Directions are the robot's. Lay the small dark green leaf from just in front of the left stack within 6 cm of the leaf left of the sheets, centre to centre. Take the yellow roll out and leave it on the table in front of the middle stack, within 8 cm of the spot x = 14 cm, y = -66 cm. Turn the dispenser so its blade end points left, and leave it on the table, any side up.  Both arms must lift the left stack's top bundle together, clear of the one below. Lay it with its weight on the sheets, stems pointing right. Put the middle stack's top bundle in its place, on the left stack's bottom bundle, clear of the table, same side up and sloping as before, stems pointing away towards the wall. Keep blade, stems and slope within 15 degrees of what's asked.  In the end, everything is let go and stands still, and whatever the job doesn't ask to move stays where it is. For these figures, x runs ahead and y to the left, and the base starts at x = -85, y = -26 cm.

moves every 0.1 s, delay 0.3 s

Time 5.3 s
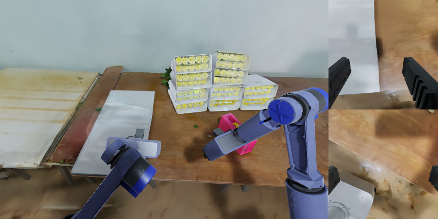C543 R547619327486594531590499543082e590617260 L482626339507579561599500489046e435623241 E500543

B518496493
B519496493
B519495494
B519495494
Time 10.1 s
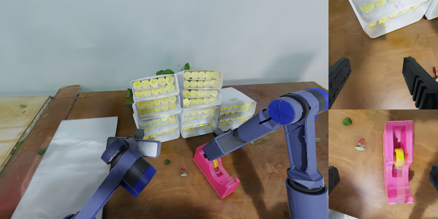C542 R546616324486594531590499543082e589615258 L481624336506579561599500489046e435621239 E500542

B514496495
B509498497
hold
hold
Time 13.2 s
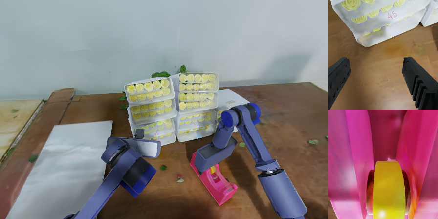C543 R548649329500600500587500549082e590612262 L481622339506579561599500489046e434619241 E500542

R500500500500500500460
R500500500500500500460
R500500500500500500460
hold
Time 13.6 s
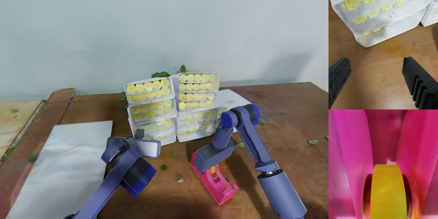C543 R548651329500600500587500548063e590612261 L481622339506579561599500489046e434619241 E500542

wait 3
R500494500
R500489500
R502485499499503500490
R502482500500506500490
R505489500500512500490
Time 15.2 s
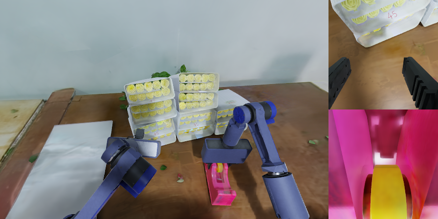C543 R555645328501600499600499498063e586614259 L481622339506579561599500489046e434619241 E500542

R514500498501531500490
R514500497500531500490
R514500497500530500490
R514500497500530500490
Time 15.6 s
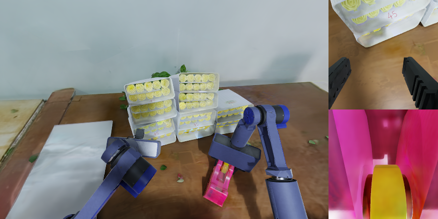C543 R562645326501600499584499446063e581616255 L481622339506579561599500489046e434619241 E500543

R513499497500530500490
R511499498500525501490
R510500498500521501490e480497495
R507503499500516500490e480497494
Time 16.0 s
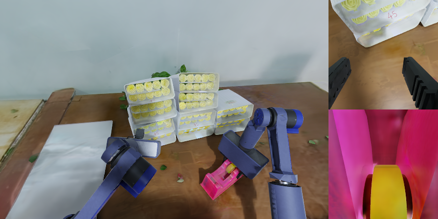C543 R569645325501600499550499413063e575617252 L481622339506579561599500489046e434619241 E500543

R503506499500510500490
R502510499500505500490
R501513500
R500512500
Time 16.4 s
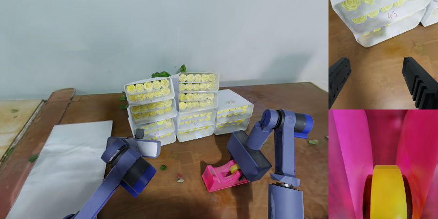C543 R572646324500600499522499403063e569616250 L481622339506579561599500489046e434619241 E500543

R499510499e490500494
R500505500e490499496
hold
hold
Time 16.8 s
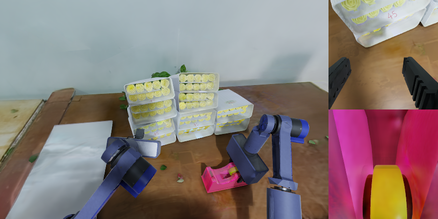C543 R573650324500600499520499402063e568617248 L481622339506579561599500489046e434619241 E500543

hold
R500500500501500500514 L502503499501500500500
R500500500501500500511 L504507497
R500495501500500500507 L508515494502499499500
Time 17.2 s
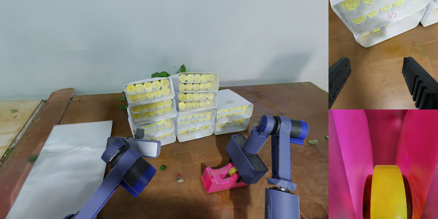C543 R573651324500600499520499402063e566617248 L481622339506579561599500489046e434619241 E500543

R499490500 L512521492503498499500e492508489
R498481500e490492505 L518532488503497500500e492509486
R498474499e487489506 L521538487503497501500
R497479500 L523540485503497500500
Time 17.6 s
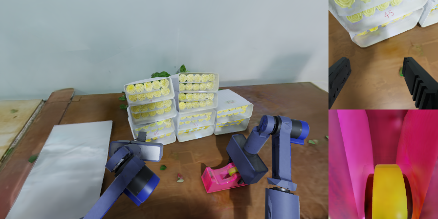C543 R573650324500600499519499402074e566616248 L484625338507577563600499491046e434621237 E500543

R497486500 L523539485504497500500
R498493499501500500460 L519533487503497500500
R499498500501500500460e488496497 L515526490502498500500
R500500500501500500474e485494497 L510517493e497501499
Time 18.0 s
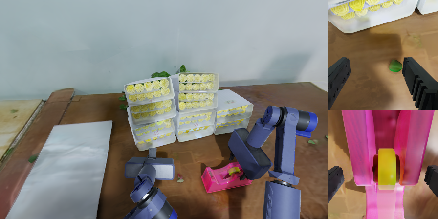C543 R572642324500600499520499402073e563613251 L492639333504574567600499496046e432624231 E500542

R499500499500500500491 L506510496501499500500e496501503
L502505498
hold
hold
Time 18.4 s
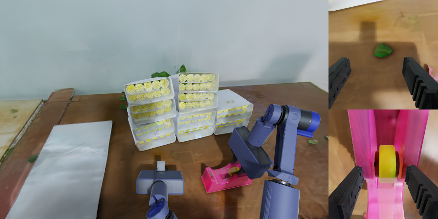C543 R571640324500600501520500402037e559611250 L499651328501572569600499499046e433626226 E500542

hold
R500501500
R501502500
R501502499
R501502499e492497497
R501503500e491496497
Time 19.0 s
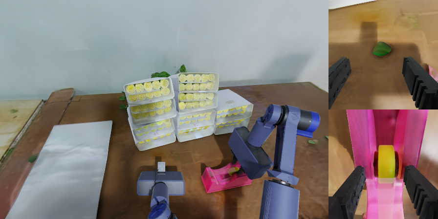C543 R571640324500600500520500402034e558611250 L499652328501572570600499500046e432626226 E500542

R500502499
R500502499
R500503500
R500503500
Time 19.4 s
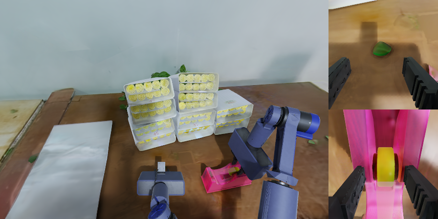C543 R572641324500600500520500402034e557610250 L499652328501572570600499500046e432626226 E500542

R500502500
R500500500
hold
hold
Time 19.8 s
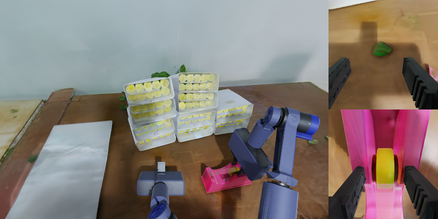C543 R572641324500600501520500402034e556611249 L499652328501572570600499500046e432625226 E500542

R500499500
R500498500
R500498500
R500499500500500500465 L501503504
R500500499500500500465 L501506507
R500500500500500500479 L501510512
R500500500500500500482 L502513517
R500499500500500500482 L502514519499500501500
R500500500500500500482e494497500 L502514519e499493518
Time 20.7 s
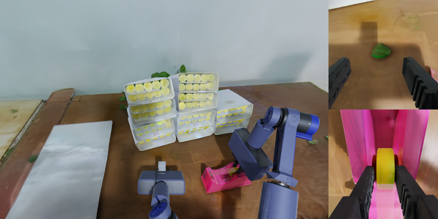C543 R572641324500600500520500402019e556610249 L500654330501571570600500499046e433625227 E500542

Re494497499 L502510514e497495515
L501506510
L501503505
hold
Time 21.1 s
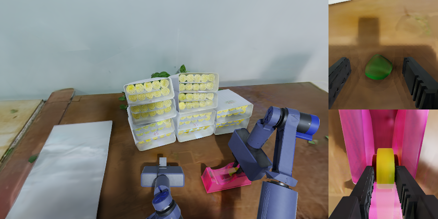C543 R572641324500600500520500402019e555610249 L500660337500572569600500500046e433623233 E500542

hold
hold
L500501500
L500502500
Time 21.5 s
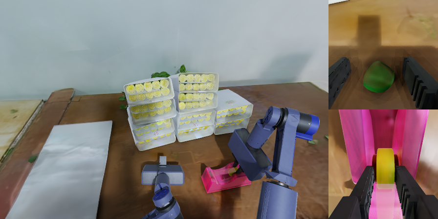C543 R572641324500600500520500402019e555610249 L500662339500572569600500499046e433622235 E500542

L499502500
L500502499
L501502499
L500502500e495500505
L500502500e494500505
L500500500
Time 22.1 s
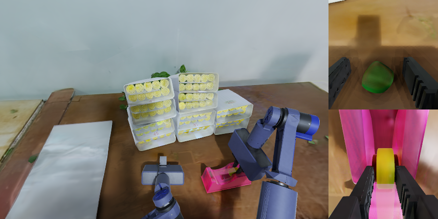C543 R572641324500600500520500402019e555610249 L501662339500572569600500499046e433622235 E500542

L500500500
hold
L500500499
hold
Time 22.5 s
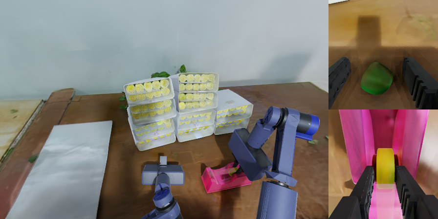C543 R572641324500600500520500402019e555610249 L501662340500572570600500499046e432622236 E500542

L500500500500500500465
L500499499500500500465
L501499499500500500479
L500500500500500500492
L500500500500500500494
L500500500500500500495
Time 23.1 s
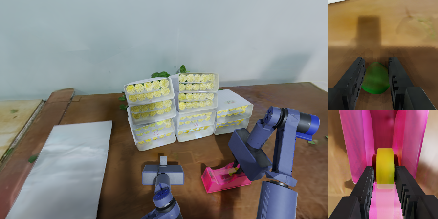C543 R572641324500600500520500402019e555610249 L501662340500572570600500499019e431622236 E500542

L500499500500500500495
L500500499500500500506
R500496500 L500496497
R500492500 L499492496
R500483500 L496484490
R500476500 L494477485
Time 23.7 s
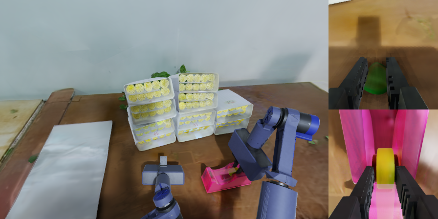C542 R572641324500600500520500402019e555610249 L501662340500572570600500499016e431622236 E500542

R500475500 L494475483
R500475500e492486510 L494475483
R500481501e489486507 L496483489
R499488501 L498490493
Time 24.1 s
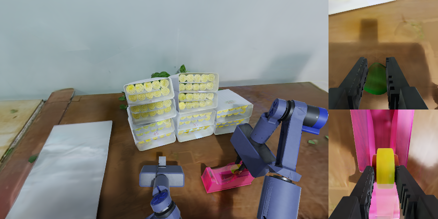C543 R572634323500600500519500402019e554607252 L500653334501572570600500499016e431623234 E500543

R500495500 L498495497
hold
hold
hold
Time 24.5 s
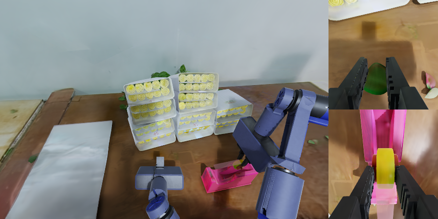C543 R572627324500600500520500402019e552603255 L498647330501572570600500499016e430624232 E500543

R496500504 L495500501
R493500508 L490499502
R486500515 L479497505500498500500
R480500521 L469495507500497500500
R477499524 L457493509500497500500
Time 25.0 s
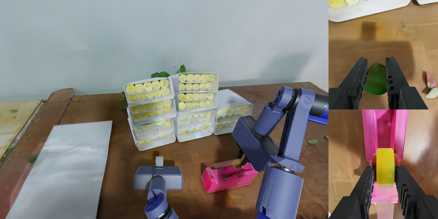C543 R571626325500600500520500402019e552602256 L497646330501571570600500499016e429625232 E500543

R477499525 L448491511500496500500
R477499525 L443493511500495500500
R477499525 L441494509500495500500
R477501525 L440496506500496500500
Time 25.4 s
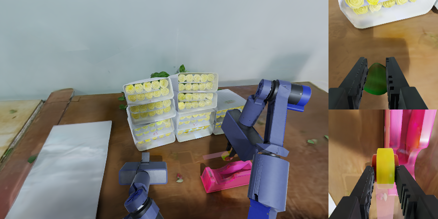C543 R563627334500600500520500402019e549596259 L482643333498571570600500503016e421627232 E500543

R477503525 L440498503500496500500
R481512521e510493512 L439501499500496500500e473508483
R484521517e513500510 L439502496500496500500e473508479
R492529510 L439505493500495500500
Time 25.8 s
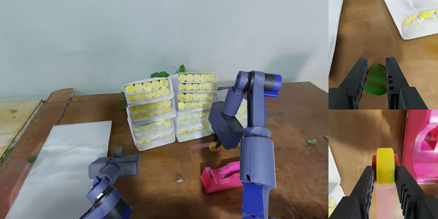C543 R553627345501600500519500402019e549589265 L456641337494571570600500510016e408630230 E500543

R497532504 L440506493500496500500
R499533502 L441506492499496500500
R500533500 L440506492500496501500
R500526499e510512497 L440505493500496501500
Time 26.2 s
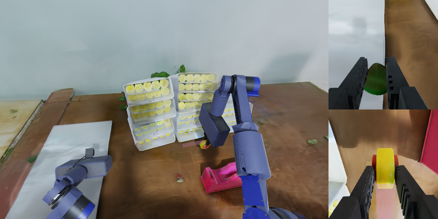C543 R547636351500600501520501402019e552588268 L430642335489571569599500516015e394632222 E500542

R500519499e510510499 L440506492500496500500
R501514500 L440505493500496500500e475498477
R501510500 L440506492499496500500e477497478
R500508500 L441505492500496500500
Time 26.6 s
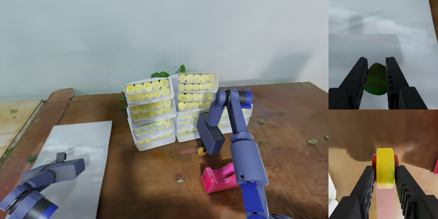C542 R547649351500600500520500402019e554592266 L404644332485572568598500522015e380632214 E500542

R500507500 L439504493500496500500
R500503500500500500519 L442508495500497500500
R500501500500500500519 L444510497500497501500
R500500500500500500512 L453511498
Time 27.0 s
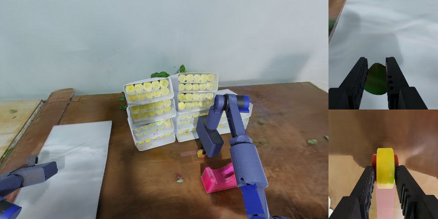C542 R547653351500600500520500402019e555594266 L378646329481572567596500527015e369631205 E500542

L463510500
Re506503501 L476508500
Re507503501 L486505500
L493502500
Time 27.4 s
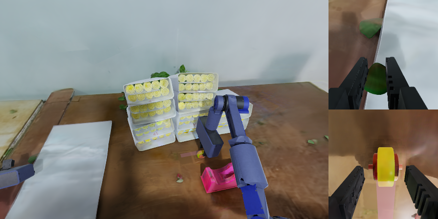C542 R547653351500600500520500402036e555594266 L359650328479572567595500530015e360627199 E500542

hold
hold
hold
hold
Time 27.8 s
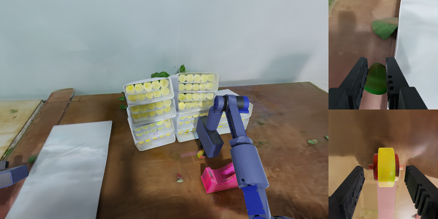C542 R547653351500600501520500402036e557595266 L352652328479572566595500530015e356626197 E500542

hold
hold
hold
L499502504
